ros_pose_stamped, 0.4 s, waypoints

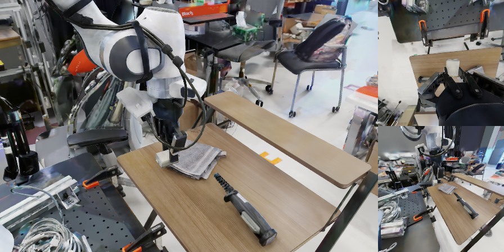R 452 -9 222, -2 -5 -100, 2 100 -5, 38. Camera 160 -554 686, 46 72 -53, 84 -54 0
pose: {position: {x: 0.4515, y: -0.0094, z: 0.2220}, orientation: {x: -0.013, y: -1.000, z: 0.024, w: 0.009}}
gripper: {position: 0.0378}

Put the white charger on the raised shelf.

pose: {position: {x: 0.6241, y: 0.0184, z: 0.2304}, orientation: {x: -0.008, y: -0.998, z: 0.011, w: -0.063}}
gripper: {position: 0.0002}
